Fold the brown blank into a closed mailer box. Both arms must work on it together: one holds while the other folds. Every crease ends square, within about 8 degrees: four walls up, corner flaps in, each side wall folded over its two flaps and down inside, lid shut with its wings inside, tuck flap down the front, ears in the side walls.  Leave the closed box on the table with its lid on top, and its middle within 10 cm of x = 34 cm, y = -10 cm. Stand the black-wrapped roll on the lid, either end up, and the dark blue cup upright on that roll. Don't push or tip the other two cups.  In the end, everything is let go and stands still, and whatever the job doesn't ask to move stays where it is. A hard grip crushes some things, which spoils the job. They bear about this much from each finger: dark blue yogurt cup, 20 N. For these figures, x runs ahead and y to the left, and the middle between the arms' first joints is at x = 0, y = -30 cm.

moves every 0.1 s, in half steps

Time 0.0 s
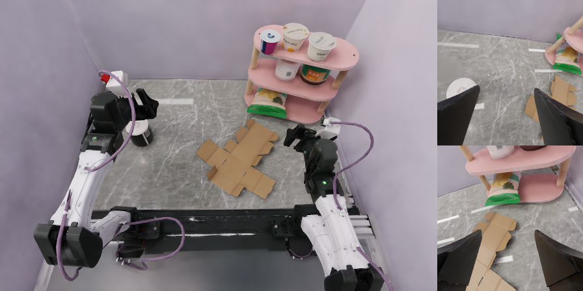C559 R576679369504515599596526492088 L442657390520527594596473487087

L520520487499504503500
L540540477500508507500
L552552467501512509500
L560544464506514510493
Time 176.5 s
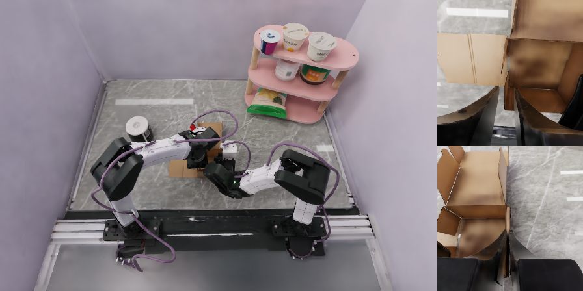C559 R508722365495535593600502504006 L484727362493593537600505505025

R502504499 L498452501
L499430503505500497500
L488424510518500484500
L470428512530500473500
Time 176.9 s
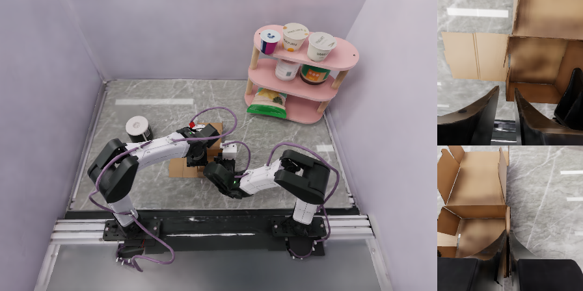C559 R508722365495535593600502504006 L483721362495592539600503505025

L455438512539500465508
L451450517543500463508
L451466527538500459511
L447474536533500455506
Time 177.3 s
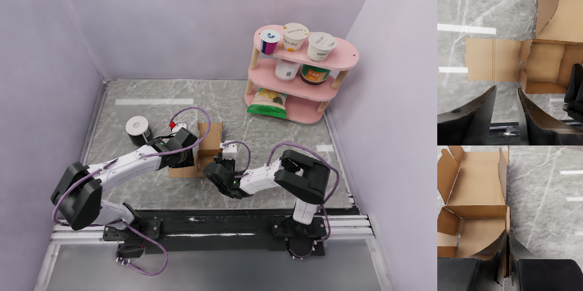C559 R508722365495535593600502504006 L472715362507585553599487508036

L456480535525502458500
R502502499497498507495 L456486531522506460505
R506502498499498513495 L464490525520510461500
R508504497497498518495 L461496520520512464500
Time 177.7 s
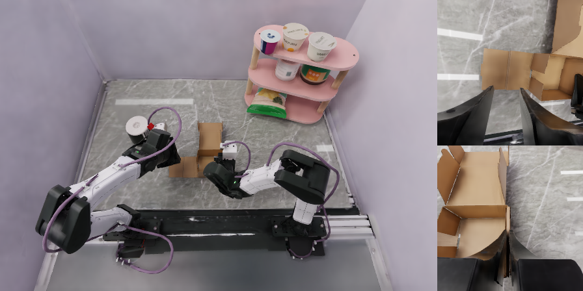C559 R508722365495535594600503504006 L459715365517579559595471513042

R511502498499498520495 L468498516518512469500
R509502499497498518495 L484494515519514474500
R509502499496498517495 L495492515518516479500
R506502498497498514495 L499492513517514482500
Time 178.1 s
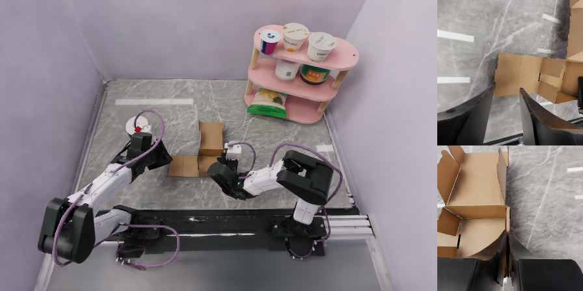C559 R510722365493534594599511504006 L452718366523575561591461513042

R506502498496498512495 L499490513516512485500
R504502500496496509495 L500490512516512488500
R504502500496496509495 L500490512514510489500
R504502500496496509495 L500490512514510489500
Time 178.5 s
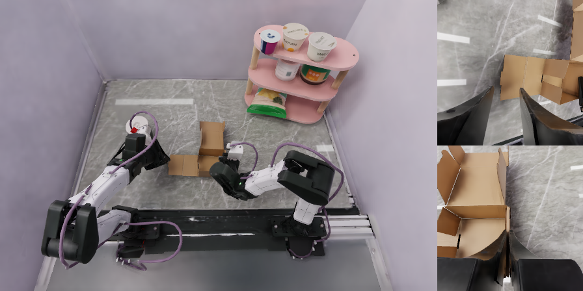C559 R510722365492534594599514504006 L450719367527573563590458511042

R504502500496496509495 L499492510512510490500
R504502500496496509495 L501492509513510491500
R504502500497496507495 L507490507512510492500
R503502498496496505495 L512488507513510494500
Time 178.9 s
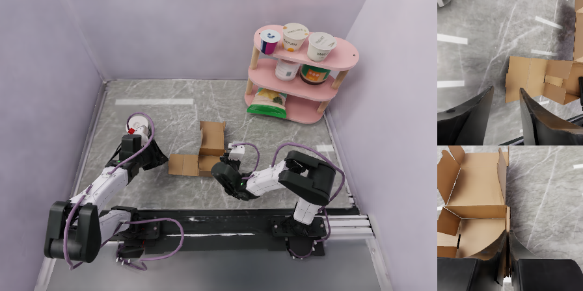C559 R510722365491534594599516504006 L448719367529572563589456510042

L512488507511508495500
L510488508511508495500
L510488508510506494500
L509488506508506495500
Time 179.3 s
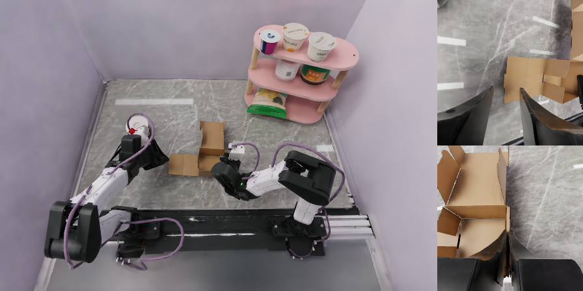C559 R510722365491534594599516504006 L449719367531570564589454507042

L506490506507504496500
L505492504
hold
hold
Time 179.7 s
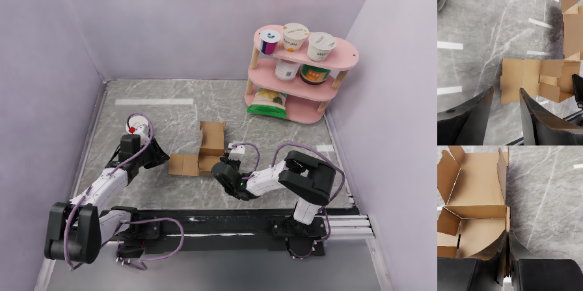C559 R510722365491534594599516504006 L450717368533568566588453504042

hold
L498504497
L499504498
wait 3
L504518502
L509538506
L513542506
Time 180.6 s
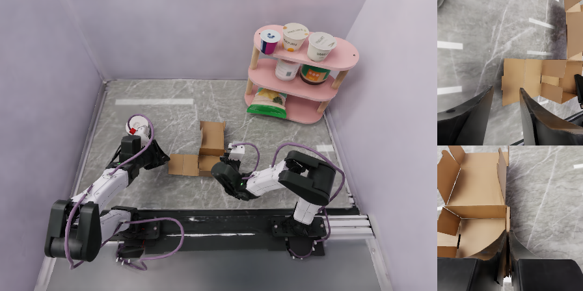C559 R510722365491534594599516504006 L450721368533569565588453505042

L514538507
L524528511
L529530515506496501500
L526532512
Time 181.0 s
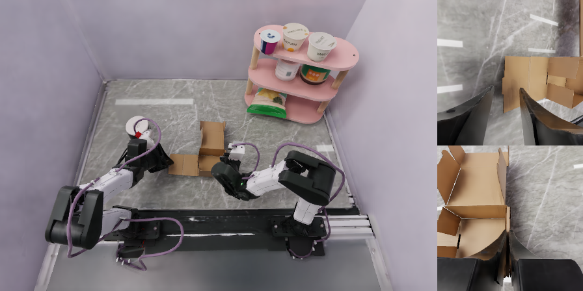C559 R510722365491534594599516504006 L454727367534570563588454504042

L521526510503494501500
L517508515506492498500
L517500515506494498500
L522494512504494500500
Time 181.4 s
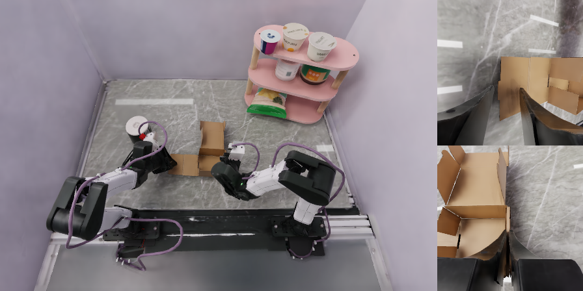C559 R510722365491534594599516504006 L456729368534569564589454503042

L524494508
L521484508502494506500
L516474511499494510500
L513464513501494516500
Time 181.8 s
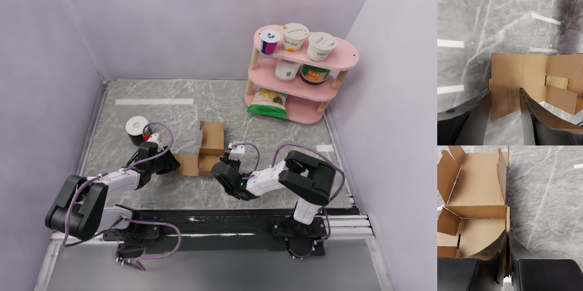C559 R510722365491534594599516504006 L459729367532570564590456503042

L514454517501494521500
R497502499497498492495 L511468514502494518500
R492502498498498482495 L508488509499494513500
R487500499498498475495 L500506504498492508500
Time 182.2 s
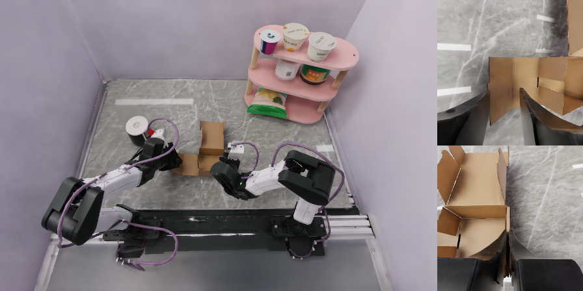C559 R510722365492534594599514503006 L462725368528571565593462502042

R486502497498496471495 L500510504497492507500
R492502495498496475495 L503508505498494504500
R497502495496496483495 L502504506499494503500
R500502496498496489495 L510496508501494516489
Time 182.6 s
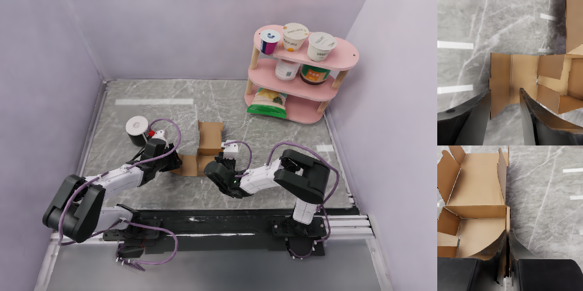C559 R508722366495535594600506503006 L462726368525572565593465503041

R501502494497496492495 L520494509501494528489
R501502494497496492495 L527492509499496539484
R501502494497496492495 L523490514500492540491
R501502494498496494495 L506494513500488538494
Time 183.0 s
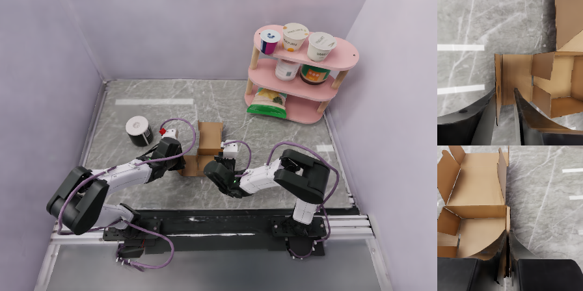C559 R508722366495535593600505503006 L468726368517575564598478499024

R501502494498496494495 L498500508501488535491
R502502496498496494495 L494502506501488535492
R502502496 L501500509501488535494
R502502496 L502496511501490528500
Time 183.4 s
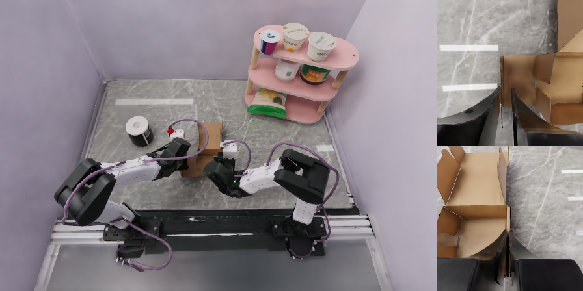C559 R508722365495535593600503504006 L469727368506577564600492500016

R502502496 L494494509502490525495
R502502496 L484492508502490525495
R502502496 L484492505501490521500
R503502498 L492492505502492515500
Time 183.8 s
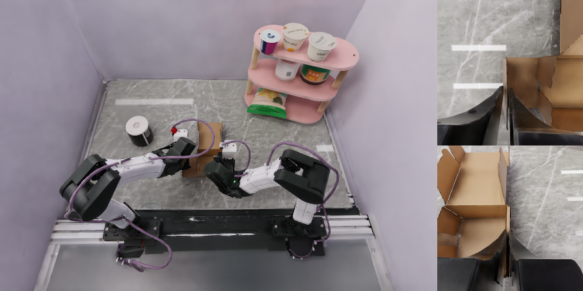C559 R508722365495536593600503505006 L468728368499577564600500502012

R503502498 L492492505502494511500
R503502498 L494492506503494508500
R503502498 L496492505503494508500
R503502498 L496492505503494508500
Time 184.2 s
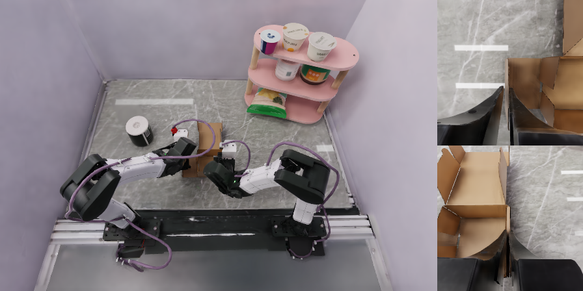C559 R508722365494536593600502505006 L468727368497577564600503502012

R503502498 L499492506502494506500
L498494504
hold
hold
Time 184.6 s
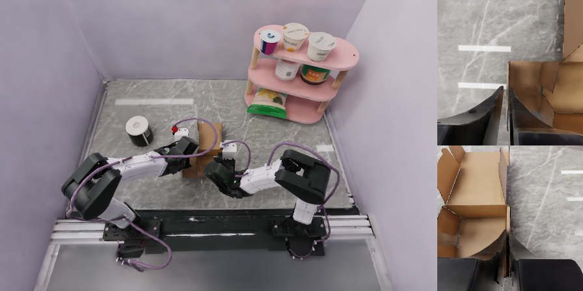C559 R508722365494536593600502505006 L467727369493576564600505505012

hold
hold
hold
hold
L500500500502502499488
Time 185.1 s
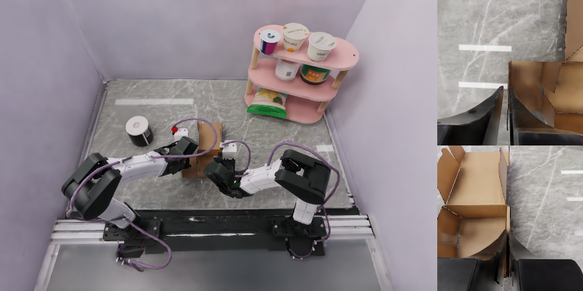C559 R508722365494536593600502505006 L467727369493576564600505505009

L497502499502504499488
L497502499502504499494
L494502499
L494500499
L496500498
L499484498
L502470499500502500499
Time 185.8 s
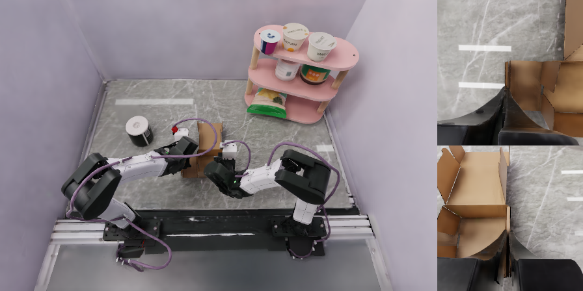C559 R508722365494536593600502505006 L467726369493576564600505505001

L506458498
L512448500499502503499
L519446500
L524446501500500504499
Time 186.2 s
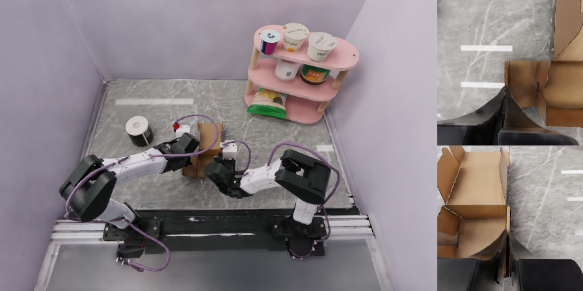C559 R508722365494536593600502505006 L469721369493576564600507503001

L531450499
L533454500
L536466501
L536474501500498504499
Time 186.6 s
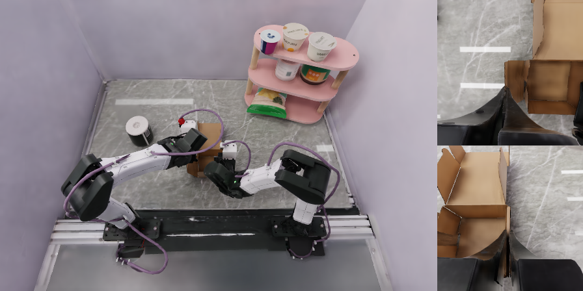C559 R508722365494536593600502505006 L475714369494576565600506502001

L536482501500496507499
L540484500499496506499
L539490501500496504499
L534494502
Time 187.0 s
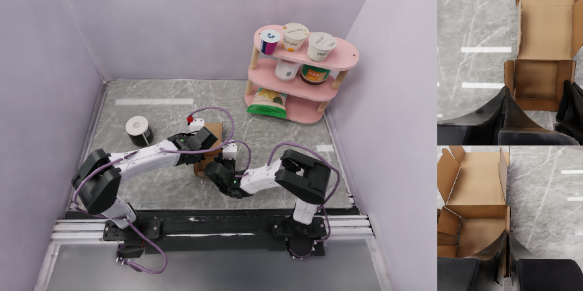C559 R508722365494536593600502505006 L482711369492576565600508502001

L517498501500496504514
L506500501500496504507
L498502501500496504505
L497500502
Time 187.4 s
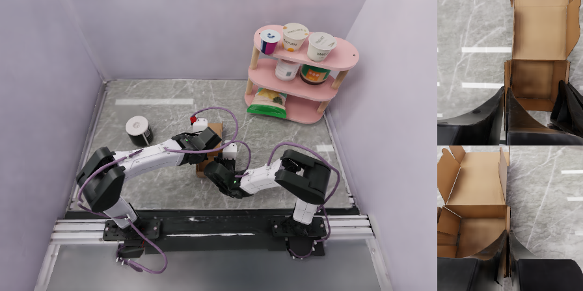C559 R508722365494536593600502505006 L484711369492576565600509503005

hold
hold
hold
hold
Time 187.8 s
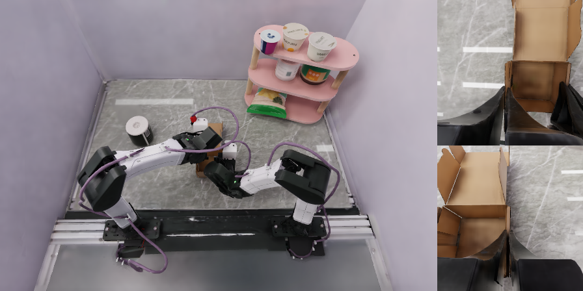C559 R508722365494536593600502505006 L483711370490575565599510504005

L499500498498500501517
L499500498500500500517
L500500500500500500513
hold
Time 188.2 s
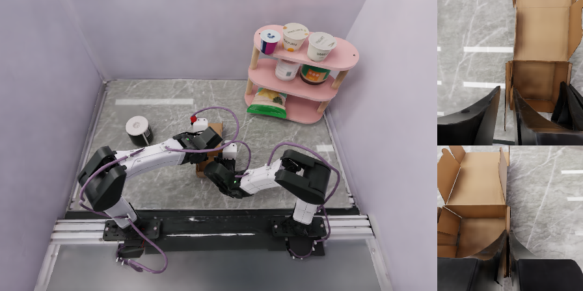C559 R508722365494536593600502505006 L483711370490575565599510504021

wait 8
L500474500
L500446500
L488436500494500490500
L476440499488502481500
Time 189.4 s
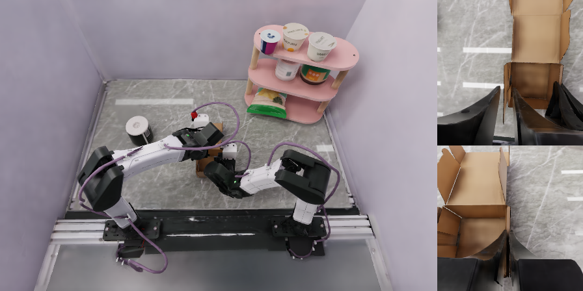C559 R508722365494536593600502505006 L484705370491576565600508504021

L464464492482502479500
L464478492482502479500
L476490489482506479500
L483502485481510481500
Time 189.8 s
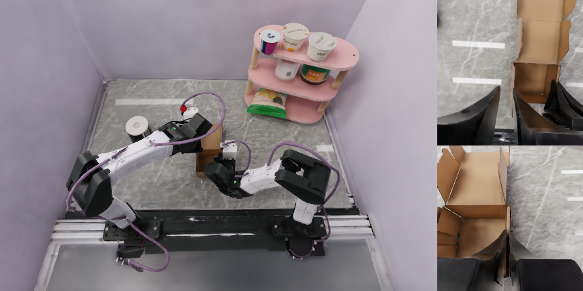C559 R508722365494536593600502505006 L480701372497579561600499507021

L482506483481510481500
L481506481482510483500
L485506481487508487500
L494506483490508492500
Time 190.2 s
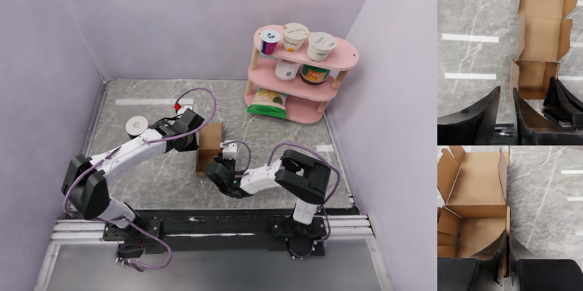C559 R508722365494536593600502505006 L478701372503583556600492506021

L495508482492508495500
L496508483493508497500
L495508484493506497500
L493508485493506497500
